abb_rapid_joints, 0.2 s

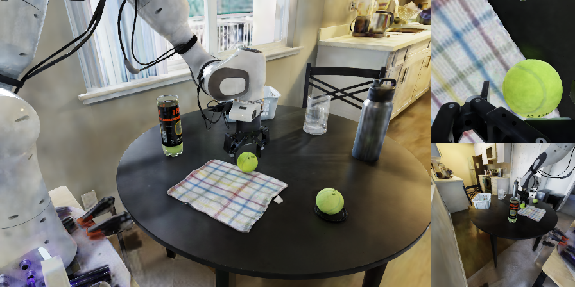R joints 15 31 -21 -116 21 143 89, 591 -66 45, -1 0 -100, 95 -32 -1, 89. Camera 13 -577 505, 59 67 -46, 74 -67 -3
MoveAbsJ [14.6,30.9,-21.0,-116.2,20.9,143.5,89.0], vmax, fine, tool0;
g_MoveTo 88.6;

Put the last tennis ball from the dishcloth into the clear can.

MoveAbsJ [14.3,32.5,-20.5,-115.9,21.5,145.6,88.6], vmax, fine, tool0;
